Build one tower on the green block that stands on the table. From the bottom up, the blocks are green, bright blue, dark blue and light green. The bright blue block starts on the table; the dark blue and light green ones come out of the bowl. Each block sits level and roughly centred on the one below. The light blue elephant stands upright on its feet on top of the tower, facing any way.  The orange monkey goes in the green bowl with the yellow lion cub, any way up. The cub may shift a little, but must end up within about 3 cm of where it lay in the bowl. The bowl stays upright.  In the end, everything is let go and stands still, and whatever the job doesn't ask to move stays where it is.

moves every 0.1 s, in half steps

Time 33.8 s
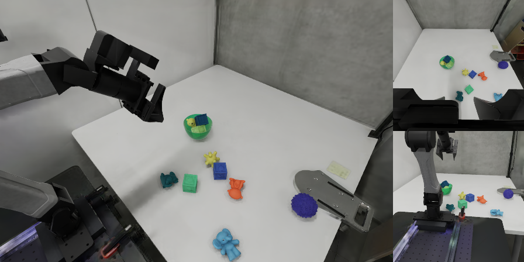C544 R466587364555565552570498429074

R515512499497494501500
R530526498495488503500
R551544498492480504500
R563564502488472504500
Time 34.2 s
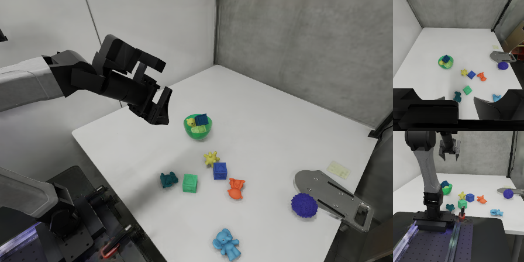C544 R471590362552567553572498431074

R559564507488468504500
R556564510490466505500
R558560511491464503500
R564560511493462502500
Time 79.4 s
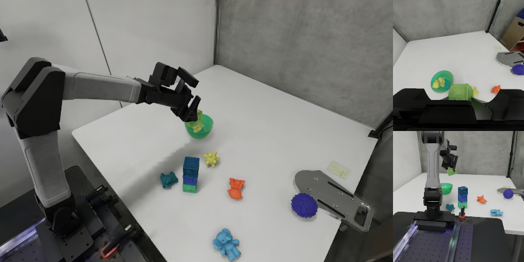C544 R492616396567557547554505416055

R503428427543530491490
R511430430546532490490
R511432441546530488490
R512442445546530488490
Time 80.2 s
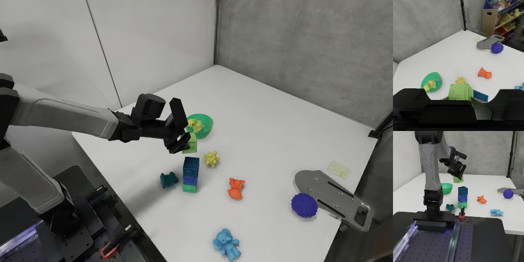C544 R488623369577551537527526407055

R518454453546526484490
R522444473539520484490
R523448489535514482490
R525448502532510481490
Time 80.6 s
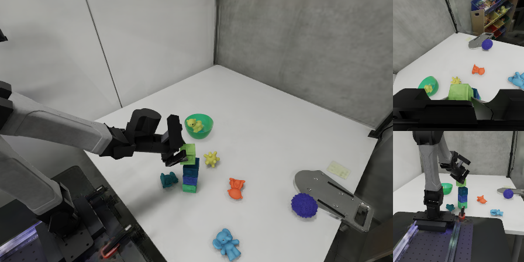C544 R488627361581548533516535408055

R521456501529508482490
R521460501525508483490
R520458504525506483490
R521458507522504484490
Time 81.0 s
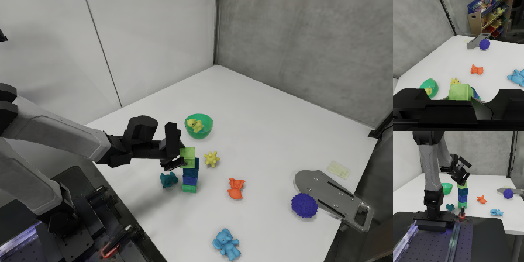C544 R488629358583545532514539409054

R521462507520504485490
R521466507519504487490
R519470506518504489490
R517472506516504489490
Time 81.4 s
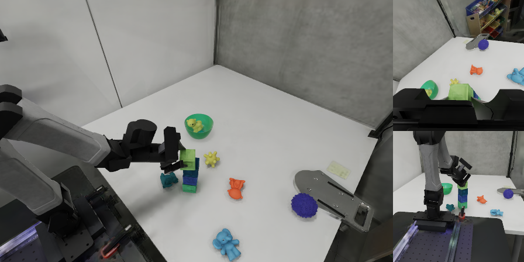C544 R488630357584543531512541410054

R518466510516502489490
R519462513514502490490
R519462513514502490490
R519462513512500489490
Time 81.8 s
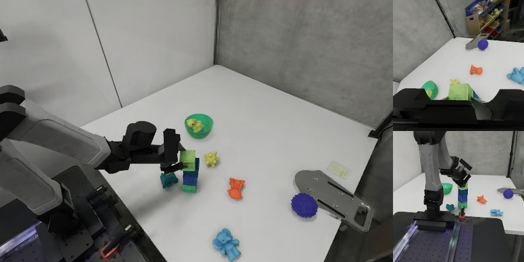C544 R488630357585543532512543410054

R519462513512500489490
R517462512511500491490
R515466511511500491490
R513468511509500492490
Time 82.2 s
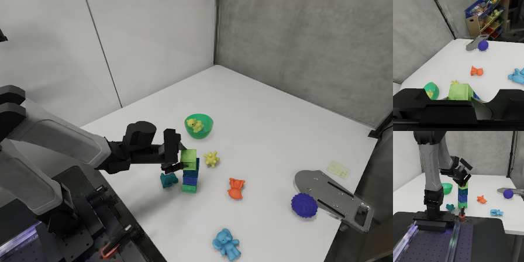C544 R489629357586541532512545411054

R511472510506500494490
R510476508504500495490
R506480506
R503488503
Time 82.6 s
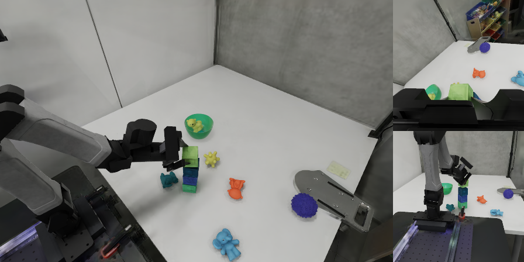C544 R490627358586538533513546412054

R500492500
hold
hold
hold
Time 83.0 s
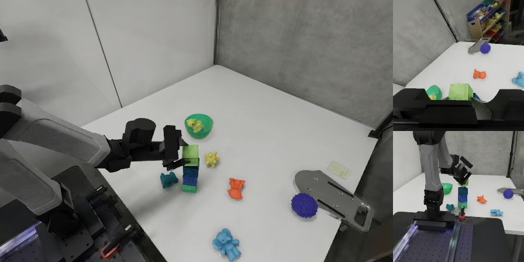C544 R491625358587537533513547413054

R498504499
R498504499
R498504499
R498504499
R498504499
R498506499
R498504499
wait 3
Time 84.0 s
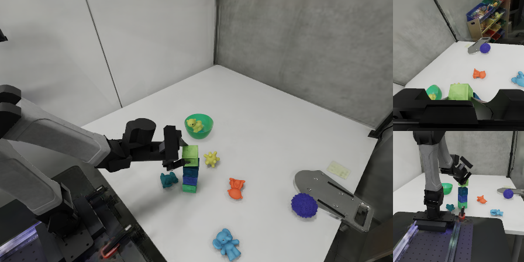C544 R490626358587538533513546412054

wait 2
R497508503494500500490
R494514504489500501490
R494516504487500502490
R495522503487500502490
R497528497489502503490
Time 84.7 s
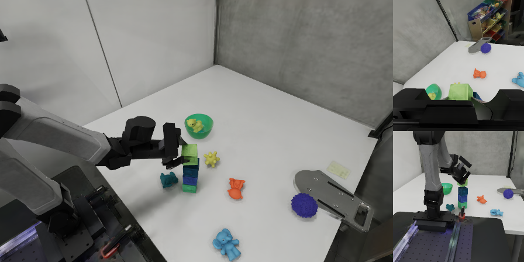C544 R490626359586538533514544411054

R498530493489502503490
R498532493491502503490
R497530495493502502490
R497526495493502502490
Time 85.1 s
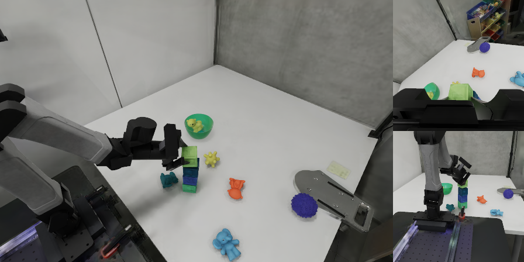C544 R490628359586540531513542410054

R499522496
R499518496
R499518496
R499516496
R499516497
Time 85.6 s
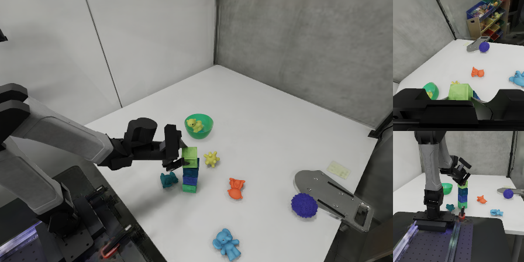C544 R490629359586541531513541410054

R499514497
R497508497
R497504497
R497504497
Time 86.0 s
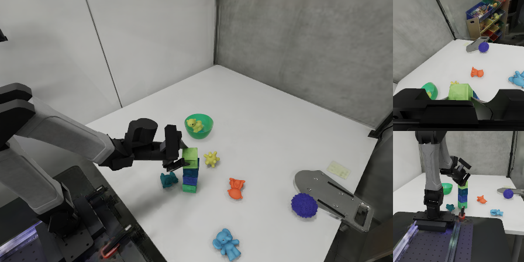C544 R490630359586540530513540409054

R495506496
R497506497
R496504499
hold
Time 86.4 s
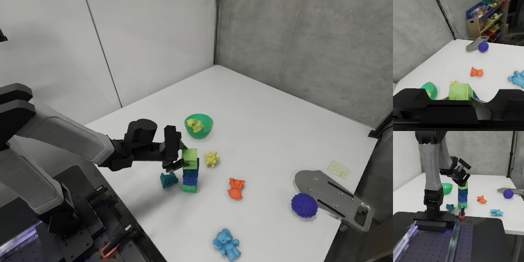C544 R490630358586541530513540409053

hold
R498500499500500500521
R500500500500500500521
R504486493503502497520
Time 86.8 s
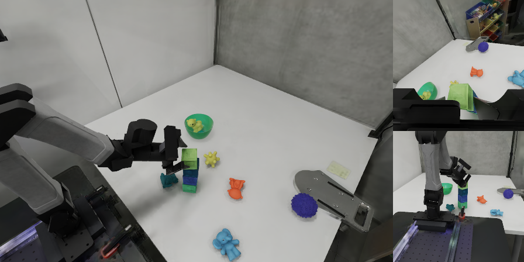C544 R490630358586541530512540409073

R510472489506504494500
R525448481506500489500
R539422479504496482500
R558426479492484485500
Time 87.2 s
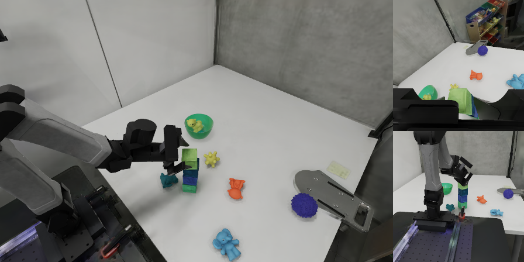C544 R493625355588536529514540409074

R570440492482470490500
R571462503471460499500
R561492508465454505500
R546522507460452514500
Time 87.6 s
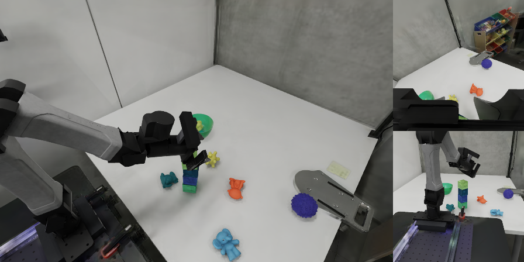C544 R506616354586534537528529409074

R539538504458450518500
R537538502458452520500
R539534503458452518500
R537532502458454518500
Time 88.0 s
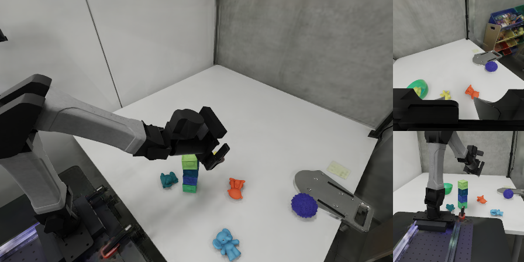C544 R516619355576546546546513412074

R534536499458454518500
R530546493458456520500
R527554488459456520500
R524560485459456522500
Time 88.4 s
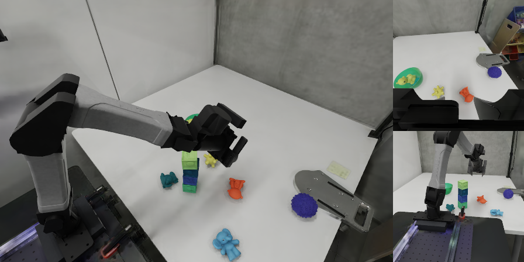C544 R525623356564559550562499422074

R520564484459458522500
R518570483458458524500
R515574482460458525500
R511582480460458525500
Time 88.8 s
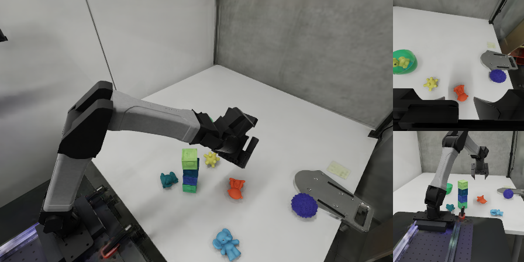C544 R532631356550572548577489437074

R506588477461460527500
R499594477461462527500
R496590475464466526500
R487576477469472523500
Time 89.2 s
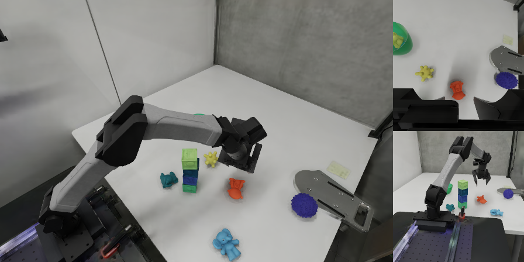C544 R536644355535584542587487453074

R485564476475478519500
R487550477480482516500
R492542480483486513500
R495536484486488510500
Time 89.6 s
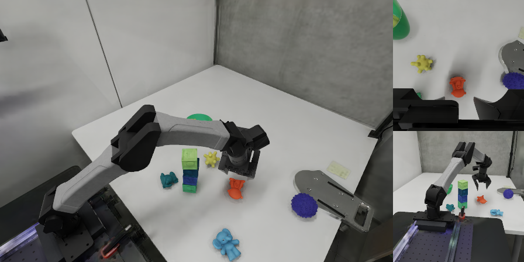C544 R536652352527589537592488462074

R492532485488492511500
R492528487490494509500
R495526490490494509500
R494526492491494508500
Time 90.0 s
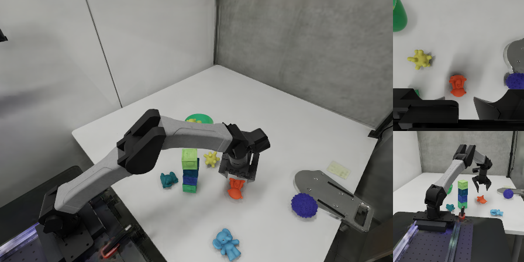C544 R536655351523591534593489466074

R494526492491494508500
R492522493493496508500
R491516495496496507500
R493510496496498505500
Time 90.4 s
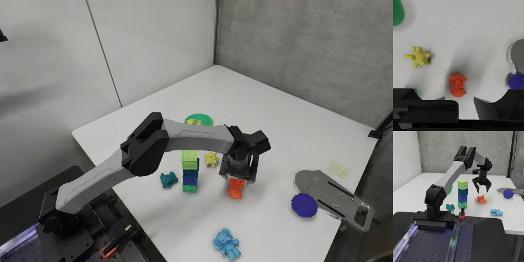C544 R536657351522592532594489468074

R492506497498498506500
R492506497498500506500
R492506497
R494506498
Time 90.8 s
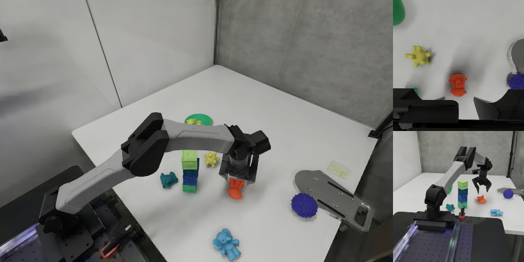C544 R536657351521593532594490468074

R494508498
R496506499
hold
hold
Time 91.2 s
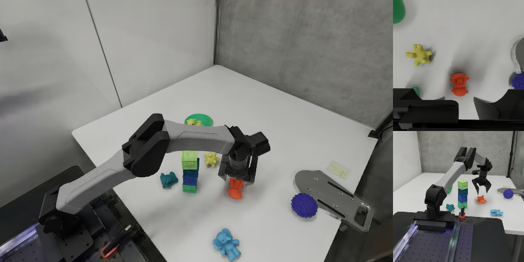C544 R535659350519593531594492468074

R504496501
R504496501
R504498501
hold
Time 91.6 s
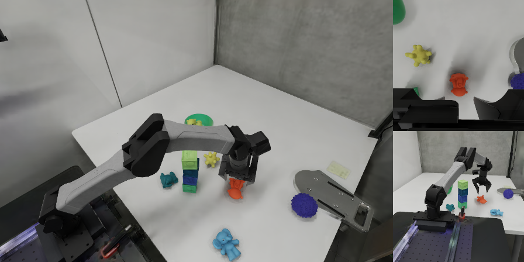C544 R535658350519593531594491468074

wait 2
R502516501
R504532501
R507552504
R509560505
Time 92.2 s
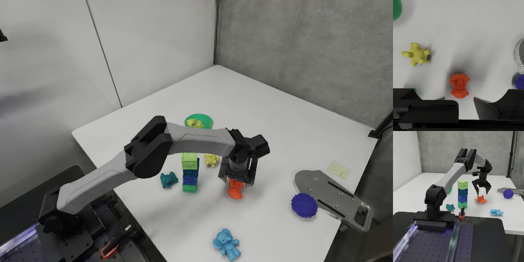C544 R535663350518593531595492468074

R510556508
R512536508
R514524509502498494500
R516516510503498492500
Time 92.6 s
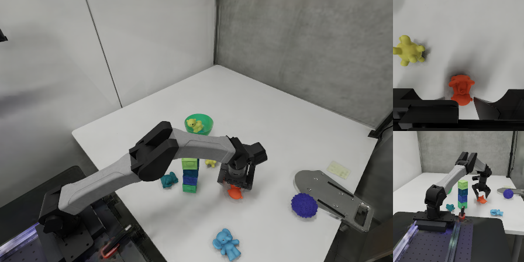C544 R535671350517594530595494468074

R518514510504498493500
R516514510502500494500
R512514508
R510516508
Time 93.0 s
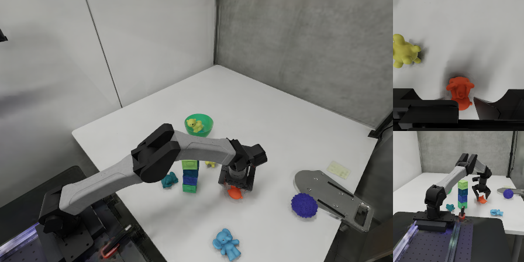C544 R536673351517594531595493469074

R510514508
R510514508
R511508506
R509504505
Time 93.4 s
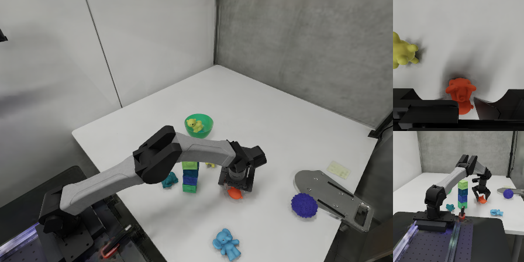C544 R536676351517594531595493469074

R509500505
R509498505
R509498505
R509498505
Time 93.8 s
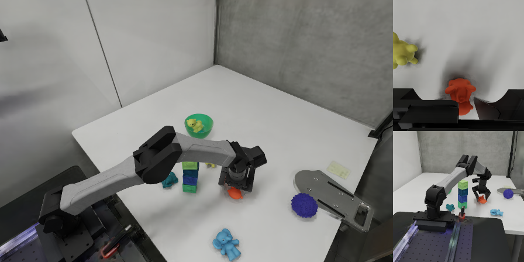C544 R537676351518593531595492469074

R507498504
R506498502
hold
hold
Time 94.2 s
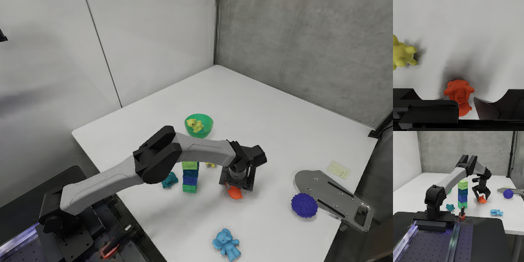C544 R538675352519593532595491469074

hold
hold
R498502499500500500460
R498502499500500500460
R498502499500500500460
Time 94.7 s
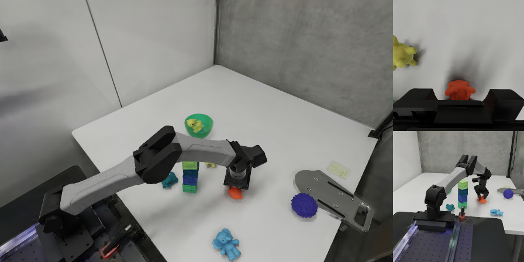C544 R538675352519593532595491469038

R496502499500500500461
R497502497500500500464
R497502497500500500464
R497502497500500500464
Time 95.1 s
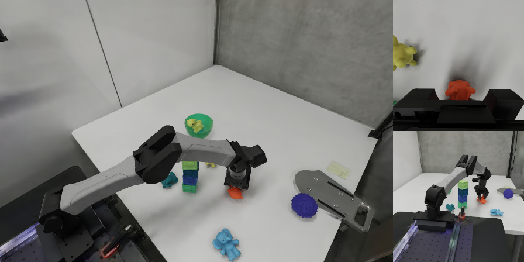C544 R538676352520593532595491469037

R494482500
R490464505
R477430526502502501490
R466398545503502499490
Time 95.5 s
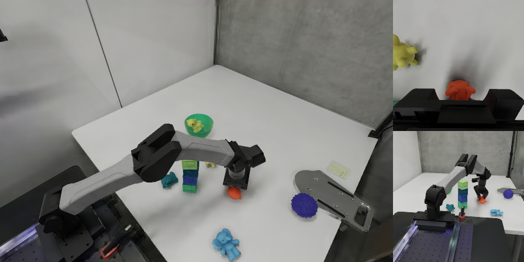C544 R535675353519593531594492468036

R454370582506506494490
R477378575508504490490
R482372591512508483490
R489388583514510484490
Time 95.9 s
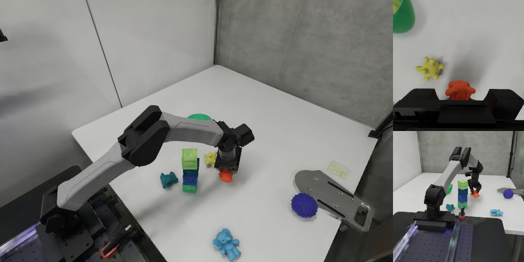C544 R528663366520592533595491469036

R481402576513514485490
R484408573513514485490
R494420555511514487490
R491422564511512485490
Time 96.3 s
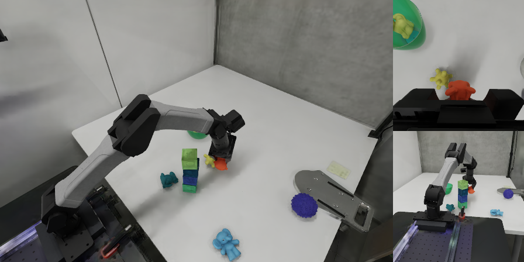C544 R523657375525590535593489464036

R488422572514512484490
R482420580514512484490
R487422570514510484490
R490424575514512484490
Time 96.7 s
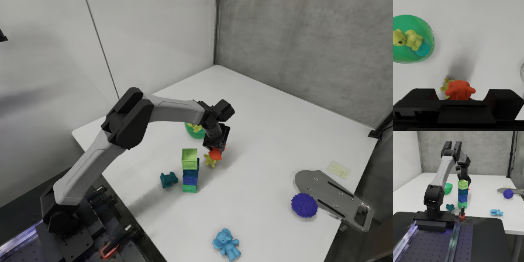C544 R518654386529588537591486462036

R487430576516514482490
R485432583516514482490
R490434568514512484490
R488434574516512484490
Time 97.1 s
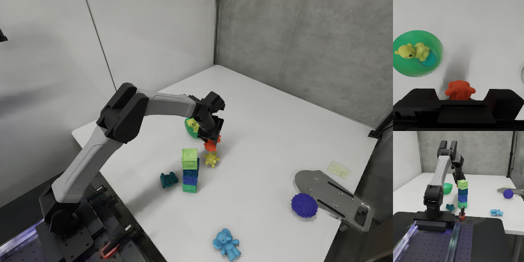C544 R514653397534586538589483458036

R487438578516512482490
R486438586516514482490
R491442571516512484490
R487448578516512484490
